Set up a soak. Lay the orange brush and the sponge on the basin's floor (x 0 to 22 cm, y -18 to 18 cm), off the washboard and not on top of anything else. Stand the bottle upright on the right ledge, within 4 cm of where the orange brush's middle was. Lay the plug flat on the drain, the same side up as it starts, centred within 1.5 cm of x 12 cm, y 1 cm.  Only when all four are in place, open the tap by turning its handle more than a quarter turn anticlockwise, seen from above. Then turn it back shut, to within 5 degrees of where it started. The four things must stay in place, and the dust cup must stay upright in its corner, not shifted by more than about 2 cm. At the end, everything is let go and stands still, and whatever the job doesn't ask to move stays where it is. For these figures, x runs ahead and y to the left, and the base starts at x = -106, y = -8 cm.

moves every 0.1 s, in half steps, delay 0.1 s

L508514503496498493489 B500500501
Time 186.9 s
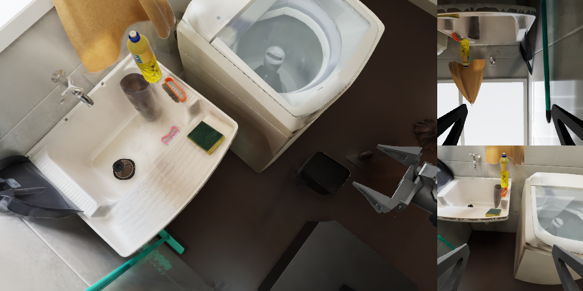C576 R579648277427537558561496579099e664639295 L509647194428537559436498423099e574561144

L519530507490498485489
L533546517483498477494e486504499
L539556521481496472500e474506501
L543562532487498466500
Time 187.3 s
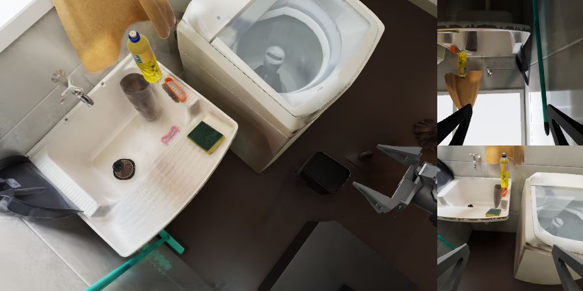C576 R579648277427537558561496579099e664639295 L512653194430550552440499420088e574561145

L538560526484496469500
L538560526481496472500e466516524
L538560526481496472500e453518519
L543564532486498465500
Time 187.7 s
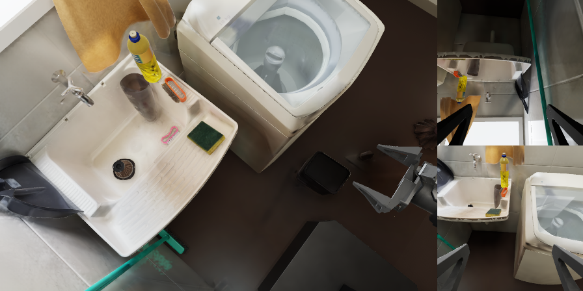C576 R579648277427537558561496579099e664639295 L519664196439568541444500417088e571563148

L538560526484496469500
L538558526482496470500e452528533
L538560526481496469500e438536529
L540562531486494465500
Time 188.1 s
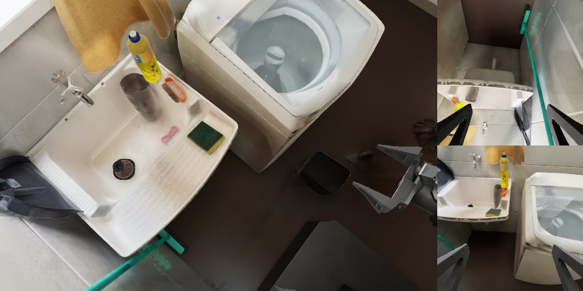C576 R579648277427537558561496579099e664639295 L528678201458587528449503414088e562568155

L536560527484494469500
L538560526482494470500e442548539
L539562524482494470500e431556533
L543562532487494464500
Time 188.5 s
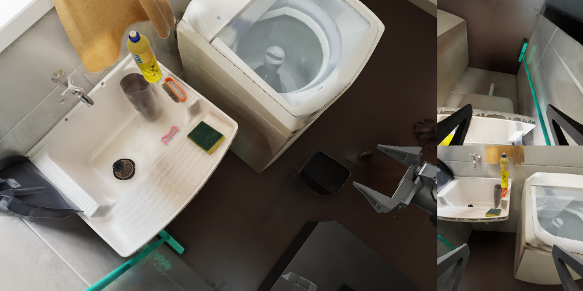C576 R579648277427537558561496579099e664639295 L536690204478597513454502411088e552575162

L533552527485494470500
L521534521490496482500e455546518
L520532517493498485500e447548509
L526532518496496480500
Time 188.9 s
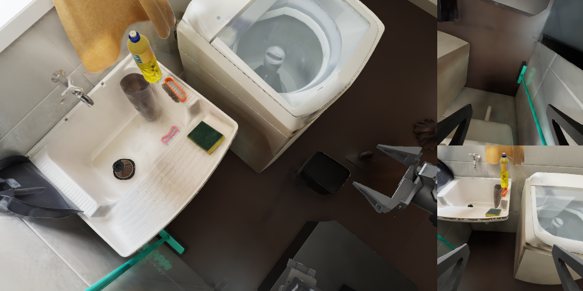C576 R579648277428537558561496579099e664639295 L542699207495600503458501409088e543585168

L516530513493496485500
L515524511494498490500e463542506
L515520511495500491500e459542498
L519518513500498487500
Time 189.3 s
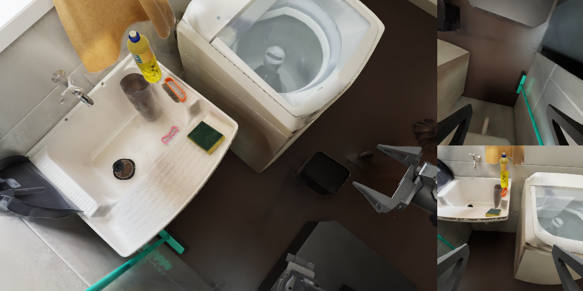C576 R579648277428537558561496579099e664639295 L545703209504600498460500408088e537591169

L507514508498498491500
L511514506498498491500e472532498
L511518506496498493500e466540497
L512518508498498489500
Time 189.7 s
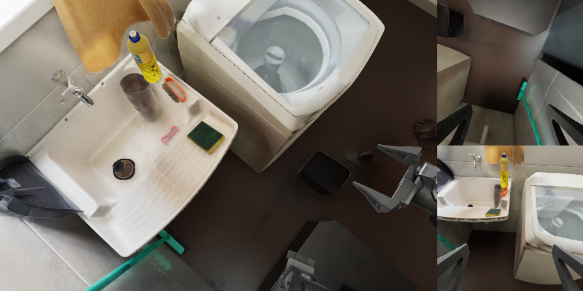C576 R579648277428537558561496579099e664639295 L547706209509599496461499408088e532597169

L505510509
L503504503
L504504502
L503504500
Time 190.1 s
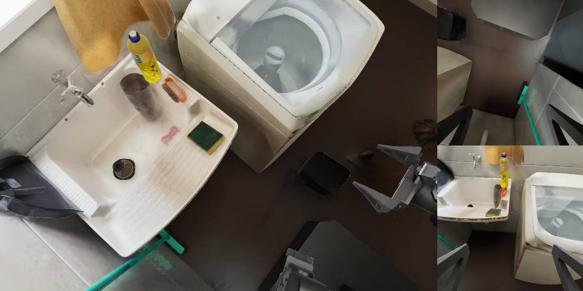C576 R579648277428537558561496579099e664639295 L548707210512599495462500407088e530600169

L503504500
L503504500
L503504500
hold
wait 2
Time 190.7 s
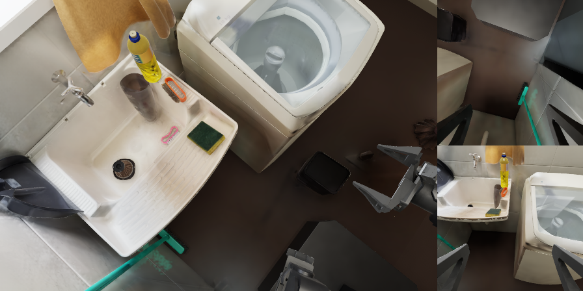C576 R579648278428537558561496579099e663639295 L548708211513599495462500408088e529600170

hold
B505501498
B510501496
B515502494
B519503494
B520504493
B521504493
B520504493
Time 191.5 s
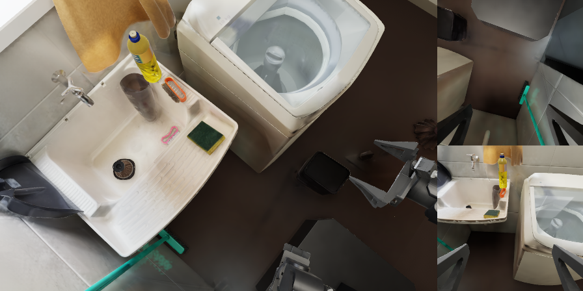C576 R578648281428537559562496578099e662639297 L545708214513599495461500408088e526600173

B520504493
B520504492
B520504492
B521504492
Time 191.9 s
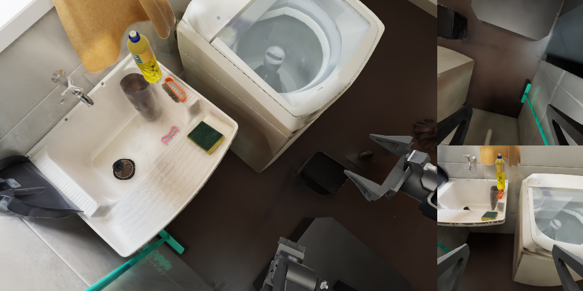C576 R575648284429537560563496577099e660639299 L542708218513599495459500409088e522600177

B521504493
B521505493
B521505493
B520505493
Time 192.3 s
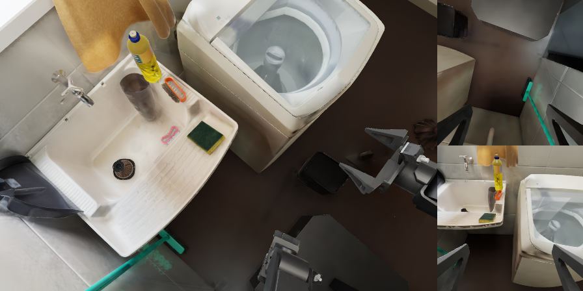C576 R573648288430537561565496576099e658639302 L539708222513599495458500409088e519600182

B520504493
B520504493
B520504493
B520504493
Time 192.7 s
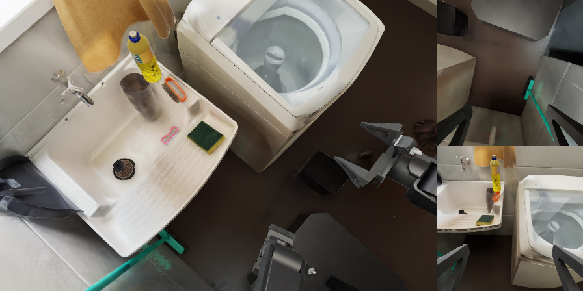C576 R571648291431537562566496575099e656639304 L536708226513599494457500410088e515600186

B520504492
B520504492
B521504492
B521504493
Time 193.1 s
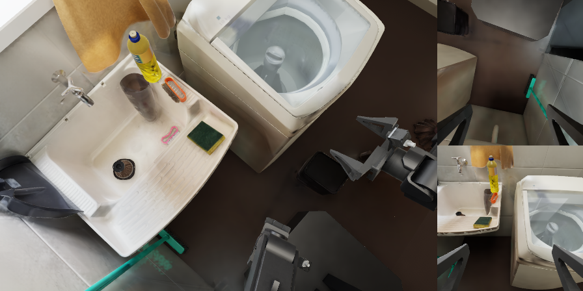C576 R569648295432537564567496574099e655639306 L533708231512599494455500411088e511600191

B521505493
B521505493
B520505493
B520504493
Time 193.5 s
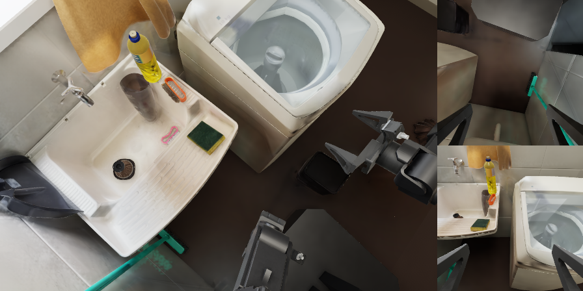C576 R567648299433537565568496573099e653639309 L530708235512599494454500411088e508600196

B520504493
B520504493
B520504493
B520504493
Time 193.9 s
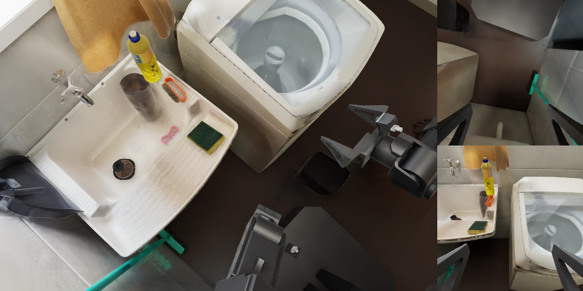C576 R565648303434537565569496572099e651639311 L527708239512599494453500412088e504600200

B520504492
B520505492
B520505492
B521505493
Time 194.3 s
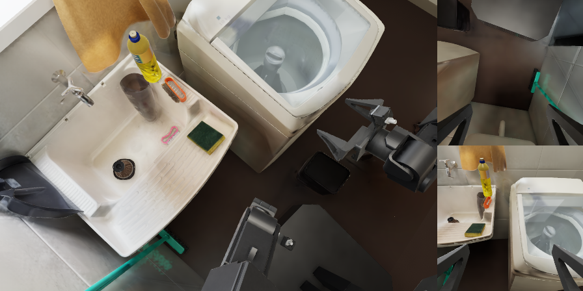C576 R564648307435537567570496571099e649639314 L524708244512599494451500413088e501600205

B521504493
B521504493
B521504493
B520504493
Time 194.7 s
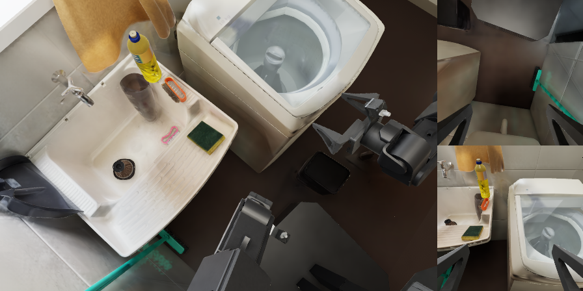C576 R562648310436537567571496570099e647639316 L522708248512599493450500413088e498600210

B520504493
B520505493
B520505493
B520505492
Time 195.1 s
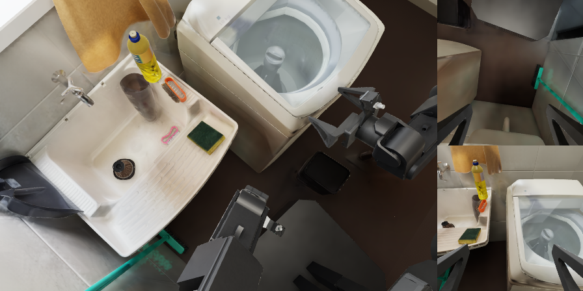C576 R560648314437537568572496569099e646639319 L519708252512599493449500414088e494600214

B520504492
B520504492
B520504493
B521504493
